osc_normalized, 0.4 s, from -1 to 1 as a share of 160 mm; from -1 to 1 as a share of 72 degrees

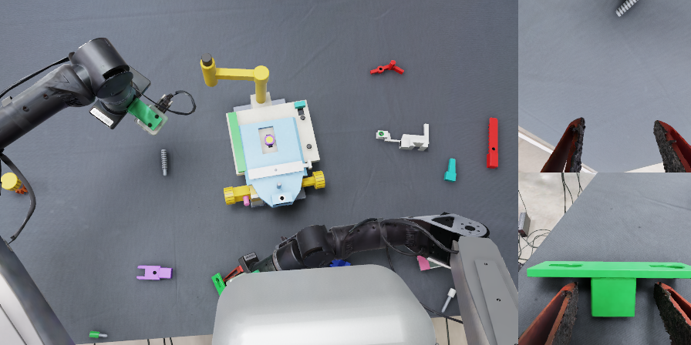R 181 98 13, -30 76 -58, 93 36 -1, 51. L 543 267 229, 18 13 -98, -74 67 -5, 51. Camera 169 47 1035, 26 -3 -97, -10 -99 0

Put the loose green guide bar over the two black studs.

[-0.005, 0.007, 0.002, 0.006, -0.001, -0.001, 1.00, 0.000, 0.000, 0.000, 0.000, 0.000, 0.000, 0.00]
